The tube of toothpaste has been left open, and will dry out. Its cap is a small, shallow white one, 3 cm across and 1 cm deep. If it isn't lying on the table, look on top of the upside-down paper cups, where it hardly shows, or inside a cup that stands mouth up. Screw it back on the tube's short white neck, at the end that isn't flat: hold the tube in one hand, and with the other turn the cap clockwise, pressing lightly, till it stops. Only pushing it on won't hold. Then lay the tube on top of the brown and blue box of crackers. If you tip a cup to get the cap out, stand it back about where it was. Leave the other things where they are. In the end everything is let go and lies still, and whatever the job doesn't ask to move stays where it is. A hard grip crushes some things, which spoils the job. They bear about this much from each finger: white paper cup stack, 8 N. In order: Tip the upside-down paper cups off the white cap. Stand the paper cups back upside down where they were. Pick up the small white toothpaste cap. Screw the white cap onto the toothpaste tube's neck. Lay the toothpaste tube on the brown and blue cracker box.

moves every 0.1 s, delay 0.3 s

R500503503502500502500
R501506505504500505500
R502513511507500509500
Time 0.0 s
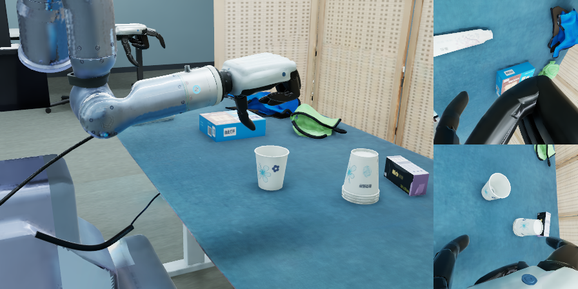C518 R523543444533574559576442531097e461483390 L445545624561576479576450542095e366476611

R503518515509499512500
R503520518510499514500
R504520517510499514500
R504520517510499513500
R504521517510500513500
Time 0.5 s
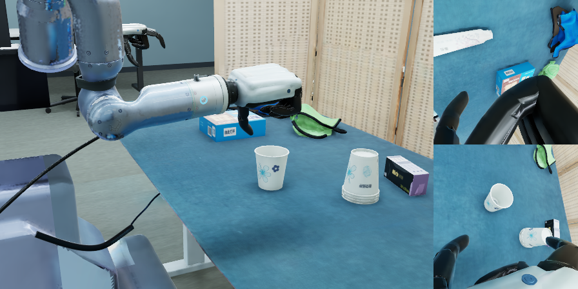C518 R524549448522571567583450525097e463485392 L445545624561576479576450542095e366476611

R503520518511500514500
R503520518511499514500
R504520517510499513500
R503521517510499513500
R503523518510499514500
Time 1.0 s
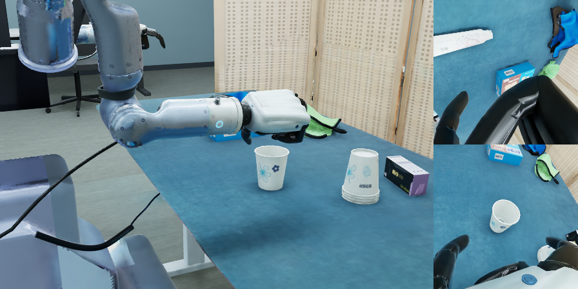C518 R525558457505559581593468518097e467489396 L445545624561576479576450542095e366476611

R503523518509499512500
R501517513505499508500
R500514511504499507500
R501513509505500507500
R501513509504500506500
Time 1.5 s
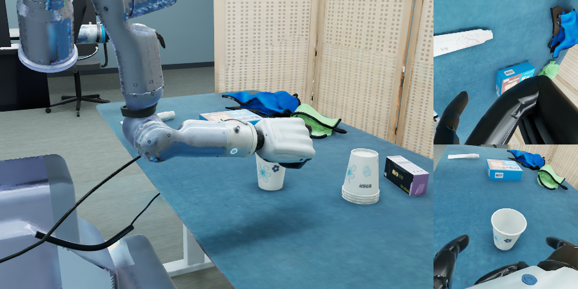C518 R527568465492544590598486515097e471496401 L445545624561576479576450542095e366476611

R500511508503500505500
R500508506503499504500
R500506504502499502500
R500506504501499502500
R499506506502500503500
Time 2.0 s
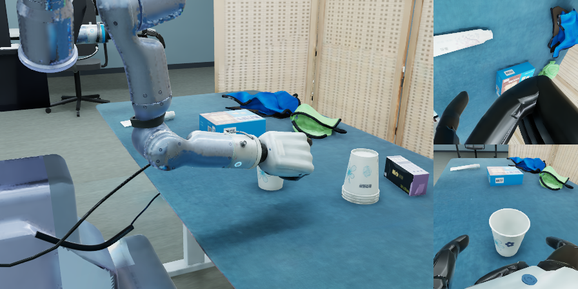C518 R528574469488536593599495515097e472500404 L445545624561576479576450542095e366476611

R500507505502500503500
R500506505502500503500
R500503503
R499501502
hold
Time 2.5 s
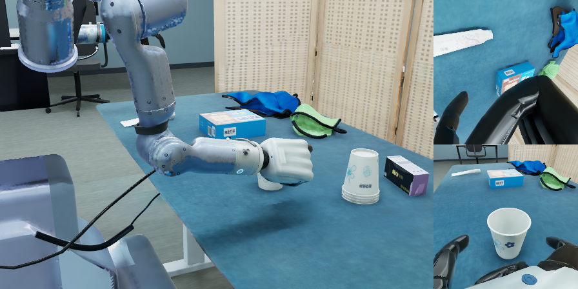C518 R528577470486532594599499515097e472503406 L445545624561576479576450542095e366476611

hold
R499503504500500500495
R499505508500500500495
R499506513501500500495
R500506514501500500495
R499506513500500500495
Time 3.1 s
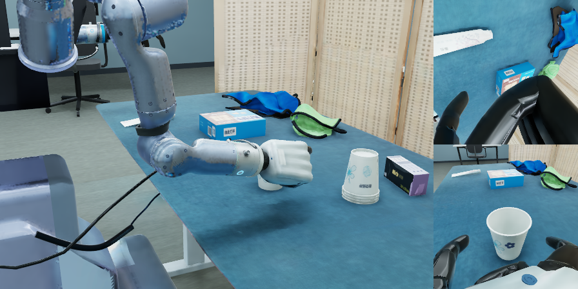C518 R528578472486531594599500515096e472504407 L445545624561576479576450542095e366476611

R500505510
R500502506
R500502506500500500495
R500502506500500500495
R499503508
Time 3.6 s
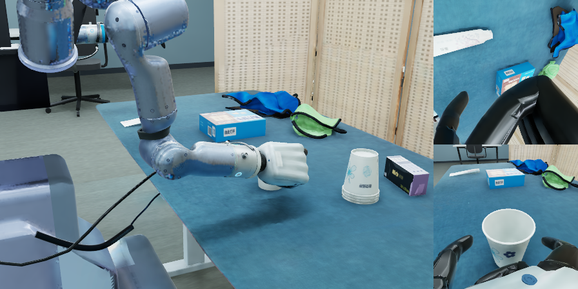C518 R527580477486531594599500515088e472507410 L445545624561576479576450542095e366476611

R500502506
R500502505
R500501504
R500501503500500500495
R500500502500500500495
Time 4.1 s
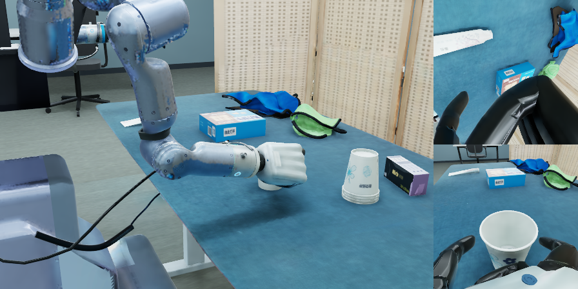C518 R527581480486531594599500515082e472508411 L445545624561576479576450542095e366476611

R500500501500500500495
R500500501500500500495
hold
hold
hold
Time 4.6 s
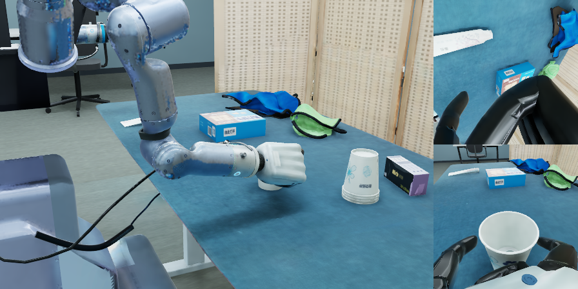C518 R527582481485531594599500515075e473508412 L445545624561576479576450542095e366476611

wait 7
R500500500500500500495
R500500500500500500495
hold
hold
hold
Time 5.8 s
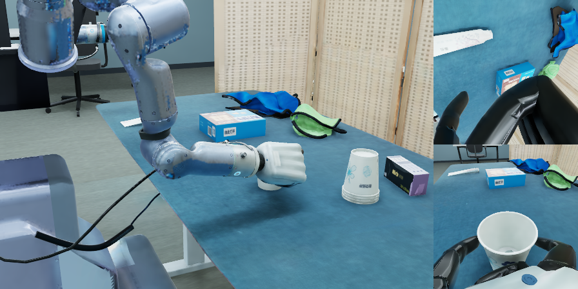C518 R527582481486531594599500515069e473508412 L445545624561576479576450542095e366476611

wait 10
R500500500500500500495
R500500500500500500495
hold
hold
hold
hold
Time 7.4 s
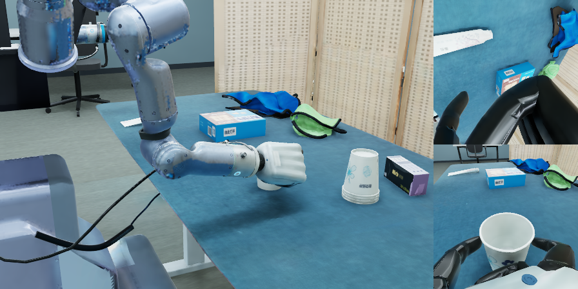C518 R527582481486531594599500515063e473508412 L445545624561576479576450542095e366476611

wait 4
R500496500
R500491500498500500500
R501489502493497496500
R501489504489495493500
R499492508488492492500
R499494509488491491500
R498496510487491491500
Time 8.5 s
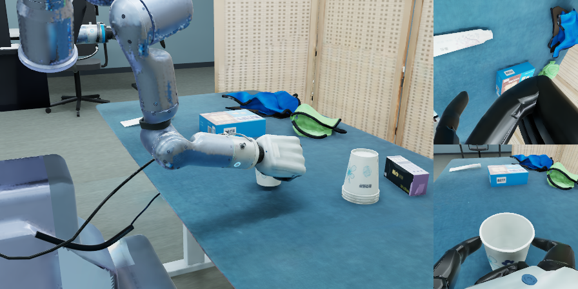C518 R526579482484539591598497519063e474504411 L445545624561576479576450542095e366476611

R497496510487491491500
R498496510487491491500
R498496510487491491500
R498496510487491492500
R498496510487491492500
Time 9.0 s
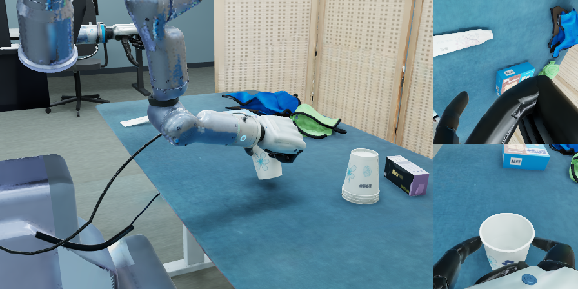C518 R525577488478562576593488536063e479497412 L445545624561576479576450542095e366476611

R498496509487491491500
R498497509489492492500
R499498506493495495500
R499498505493495496500
R499498504492495495500
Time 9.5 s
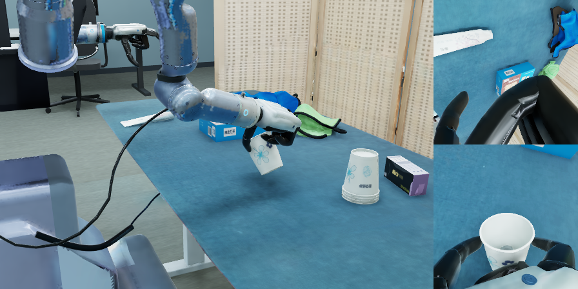C518 R523576493479581555583485554063e484490415 L445545624561576479576450542095e366476611

R499497506492494494500
R500498504495497497500
R500498503496497498500
R500499502495497497500
R500499502497498497500
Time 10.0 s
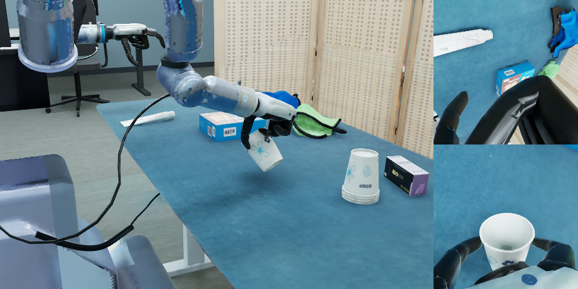C518 R522575496482589542576486564063e487486419 L445545624561576479576450542095e366476611

hold
hold
hold
hold
R500501501498499498500
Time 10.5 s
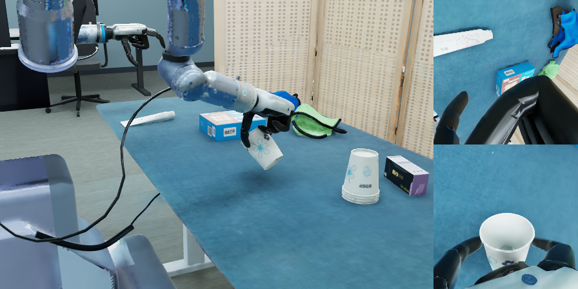C518 R522574497484592537573486567063e488485421 L445545624561576479576450542095e366476611

R499501503497497495500
R495502508496494491500
R494504510494491487500
R493504513494490486500
R493503513494491485500
R493504513494491485500
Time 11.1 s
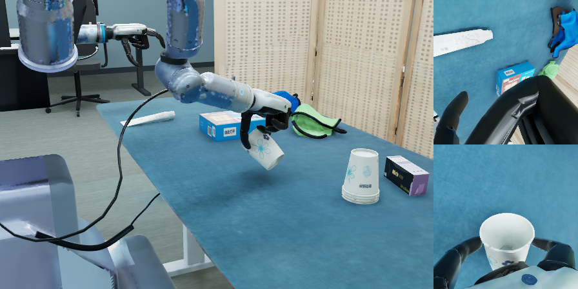C518 R521576498491595530568483572063e489486423 L445545624561576479576450542095e366476611

R493504512494491486500
R493504512493490486500
R493504513493490486500
R493504513493490485500
R492504513494491485500
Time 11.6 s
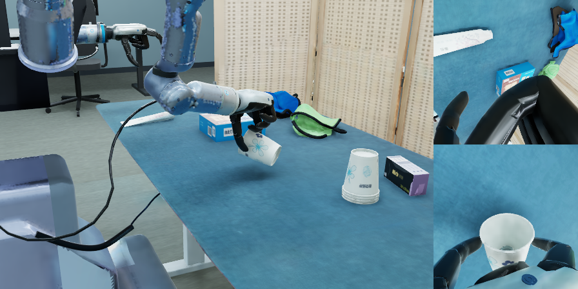C518 R519578503511598519551478583063e489492428 L445545624561576479576450542095e366476611

R492504512494491486500
R493504512493490486500
R493504512493490486500
R492504511494491486500
R492503508496495485500
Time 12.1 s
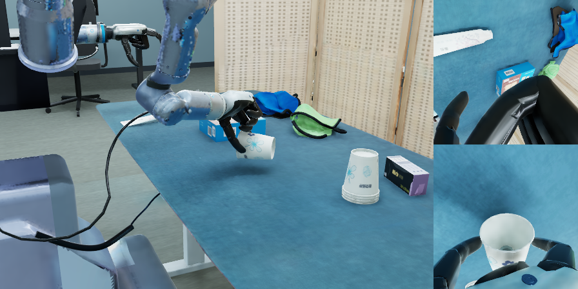C518 R516580509537592509528480594063e488499434 L445545624561576479576450542095e366476611

R492501505497499485500
R491502503498500486500
R492502502498500486500
R492502502498500486500
R491502502498500487500
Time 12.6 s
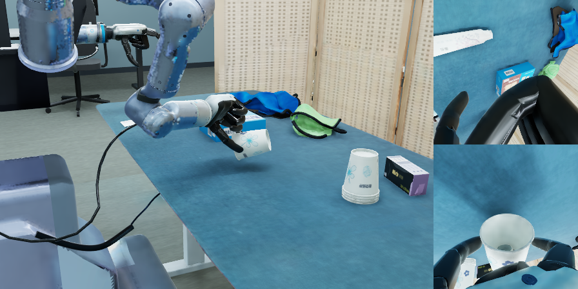C518 R513581513559581505514484598063e486505439 L445545624561576479576450542095e366476611

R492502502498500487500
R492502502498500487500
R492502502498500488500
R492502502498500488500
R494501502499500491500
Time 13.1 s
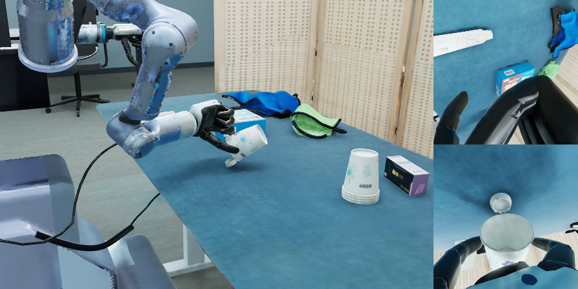C518 R510582513579561501510486598063e478517442 L445545624561576479576450542095e366476611

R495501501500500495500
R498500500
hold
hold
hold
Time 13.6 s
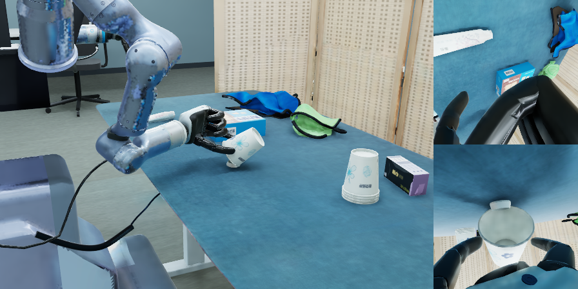C518 R507583514588548499508487599063e471523444 L445545624561576479576450542095e366476611

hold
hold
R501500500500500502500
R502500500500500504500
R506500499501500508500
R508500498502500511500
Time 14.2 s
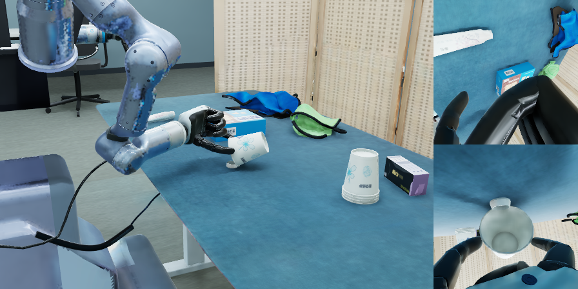C518 R507583514588548499508487599063e471524445 L445545624561576479576450542095e366476611

R509500498502500512500
R509500498501500512500
R508501497501500513500
R508501497501500513500
R508501497501500513500
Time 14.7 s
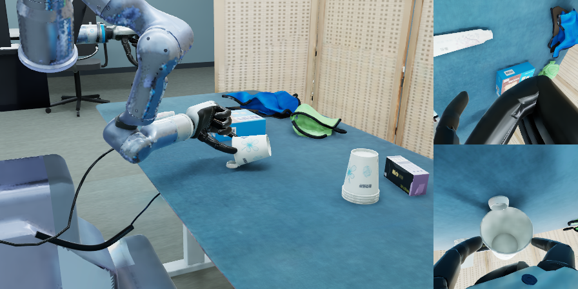C518 R509582514579562502510485598063e477517442 L445545624561576479576450542095e366476611

R508501497501500513500
R508502497501500512500
R508502497501500512500
R506502498500500509500
R504502498499500507500
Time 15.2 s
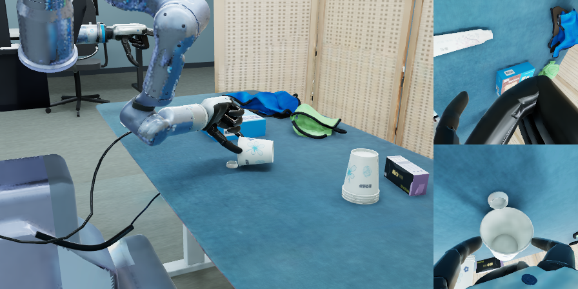C518 R513582513562578505513483598063e484508440 L445545624561576479576450542095e366476611

R501502499500500504510
R500502499499500501510e500500496
R499502499499500501505
R498502499
R498501499
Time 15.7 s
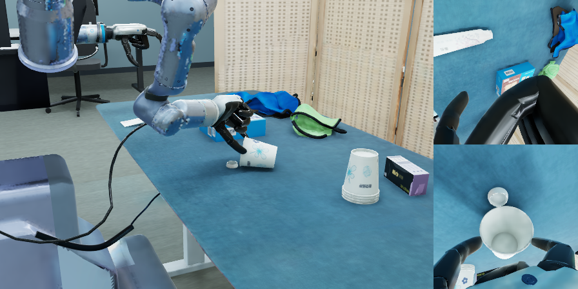C518 R515582513553585507515483597063e487503439 L445545624561576479576450542095e366476611

hold
R501501499499500502500
R503501499498500504500
R506501499496501509508
R508501498495501511508
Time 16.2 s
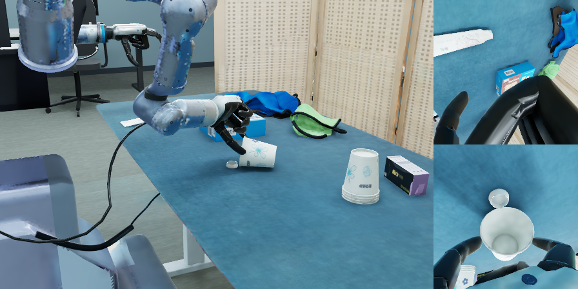C518 R515582513552585506515484598064e487502438 L445545624561576479576450542095e366476611

R508499499496500507506
R508497500497500506507
R507498501496500509507
R508497501496500508505
R506497501497500505505
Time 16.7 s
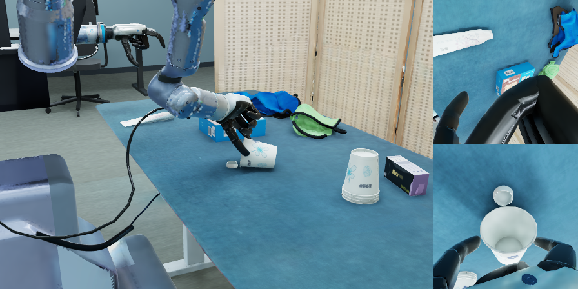C518 R517583512539592500518492598070e491494439 L445545624561576479576450542095e366476611

R504498501498500505505
R503498501499500503500
R503497502
R501498502
R501498502
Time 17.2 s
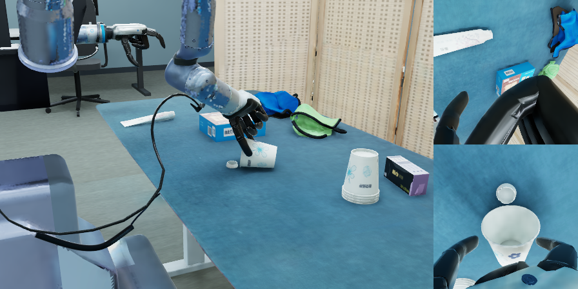C518 R519584511527596495519500598075e493486440 L445545624561576479576450542095e366476611

R501498502
R501498502
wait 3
R501502500
R502505500500499499500
R501508500500499498496
R500509499
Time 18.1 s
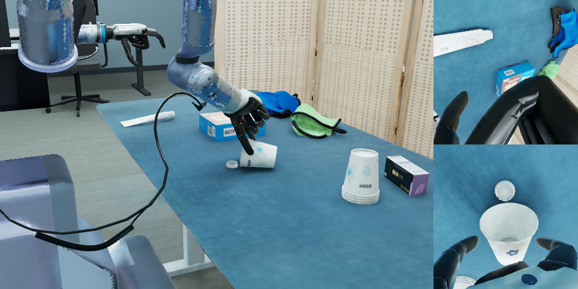C518 R520583512528596495518500598075e493486441 L445545624561576479576450542095e366476611

R500509499500499499500
R501508499500498499500
R499506500
R499506500499499499500
R500507500
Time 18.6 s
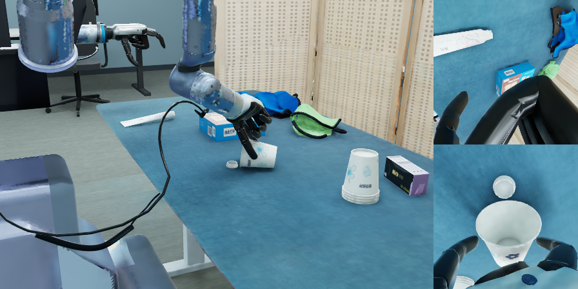C518 R522586512531595495517500599075e492489441 L445545624561576479576450542095e366476611

R499506499500500500495
R498504498500500500495
R497503498499500501495
R497503499
R497503499
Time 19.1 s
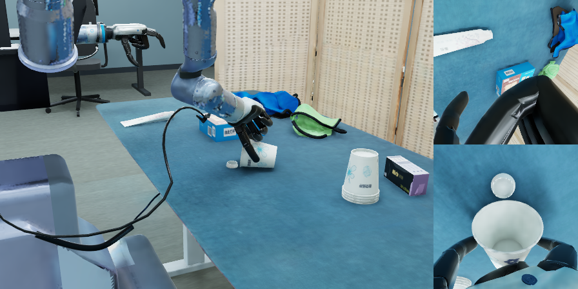C518 R523587512533594496516499599073e492491441 L445545624561576479576450542095e366476611

R497503498
R497503499
R497503499
R498503499500500501495
R498503499500500501495
R498503499
R498503499
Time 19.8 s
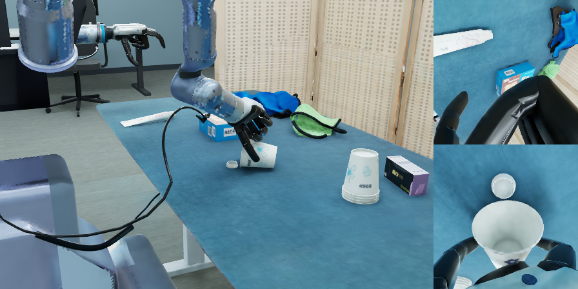C518 R523587512533594495516499599068e492491441 L445545624561576479576450542095e366476611

R498503498
R498503498
R498503498499500500495
R498503499499500500495
R498503499
R498502499
R498502499
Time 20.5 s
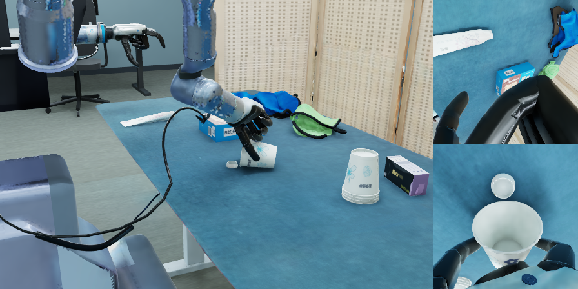C518 R523588512533594495515499599063e492491441 L445545624561576479576450542095e366476611

R498502499
R498502499
R498502499
R498502499
R498502499
R498502499
R498502499
R498502499
R498502499
R498502499
R498502499
R498502499
R498502499
R498502499
R498498499501501503500 L504501495501502501500
R498494499503503505500 L508502489502505501500
R500488497506505508500 L515504479504510502500
R504482496509507510500 L519506473506513504500
R507484498506505505500 L515505480504509503500
R507489496506505505500 L515504480504509503493
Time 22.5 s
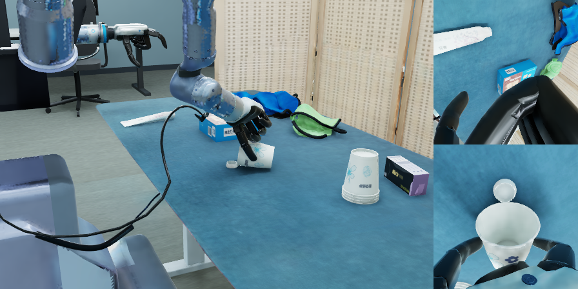C518 R521588512529596496517499598062e492490441 L446545622560577478577450539095e367476611

R506492493509507508500 L518506475506512504493
R509493493506506505500 L515504478504510503500
R508493493506506505500 L515504479504509503500
R507492493509507508500 L518506475505512503500
R508494492507505505500 L516503478504510502500
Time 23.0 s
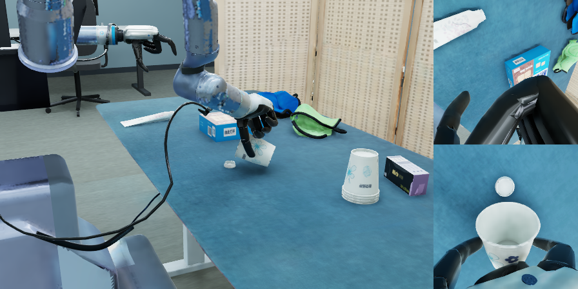C518 R521584508511599506530491595062e492488434 L455547609551583475586452517091e374476613

R507493493507505505500 L515505479505510503493
R506493492508507508500 L518506474505512504493
R508493492506505505500 L515504479504510503500
R508493493507505505500 L515504479504510503500
R507493491509507508500 L518505474506512503500
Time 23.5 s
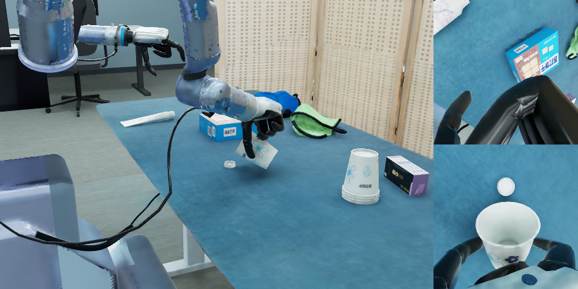C518 R522583504496598518543485589062e490489430 L463550598542587474590456498085e381475614

R506495492506505505500 L515503478505510502500
R506495492506505505500 L516503478504509503493
R506494491508507508500 L520505474506512504493
R507495492506505506500 L516502478504510502500
R506495493506505506500 L516503479505510502500
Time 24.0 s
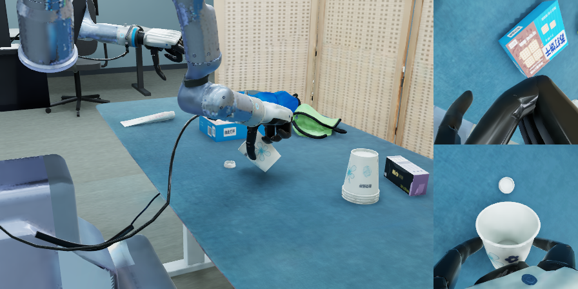C518 R523582499485594530554482582062e489490426 L471552588533591475590462478082e390473614

R506495492508507508500 L519506476506512503500
R506496492506505505500 L516503479504510502500
R505497493507505505500 L516503479504510503493
R504496494509507508500 L519505475506512504493
R504498494506505506500 L517503479505509502500
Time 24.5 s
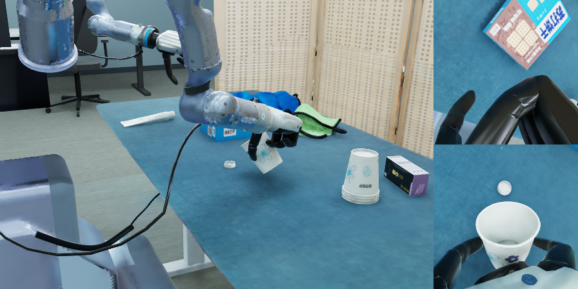C518 R525581495474587543566483573062e487491423 L479554576524595478586469459077e401471613

R504497495506505506500 L517503478505510502500
R504497493508506508500 L519506475506512503500
R504498494506505506500 L516503479505510502500
R503498494506505506500 L516504479505510502493
R503497494509507508500 L519505475506512503493
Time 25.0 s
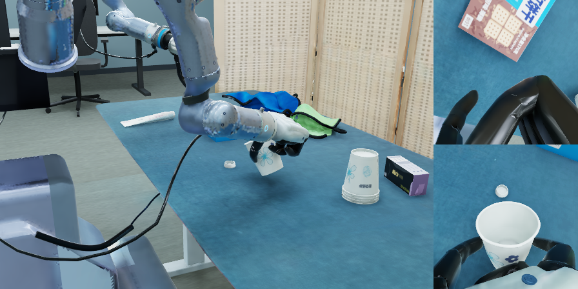C518 R525581491467576556576486563062e486494421 L487556565515597483578477442070e412468610

R504498494506505505500 L516504479505510502500
R503499494506505506500 L516505480505510503500
R504498494508506508500 L517507478506511504500
R503499494506505506500 L517503480506510501500
R503498496505503504500 L513504483505508501494
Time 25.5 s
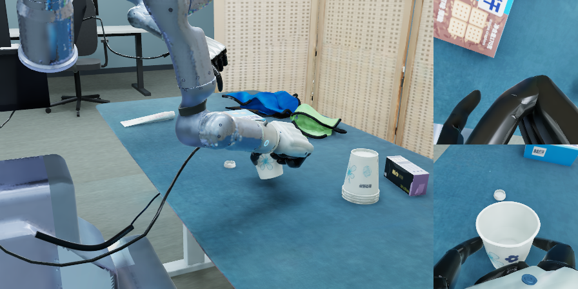C518 R526582487464564568584491553062e483497419 L495558554508599488568486428063e424466603

R503497496505503504500 L511505486504507502494
R503498496505503503500 L511504486504507502500
R502497498504503503500 L509503489503506501500
R502497499503502502500 L507502491503505500500
R503497499502501501500 L505502494502503500500
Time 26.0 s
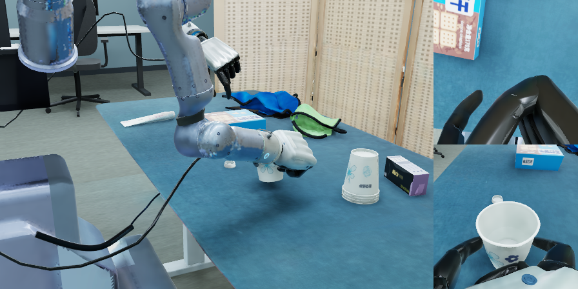C518 R527583484463552577589497545062e482500418 L502560545502600495557494418057e434465594

R503497498502501500500 L504501495501502501500
R502497500503501501500 L504502495501503501500
R502497500503501501500 L504501494502503500500
R502497500502501500500 L504502494502503500500
R501496500502501500500 L503502495501503501500
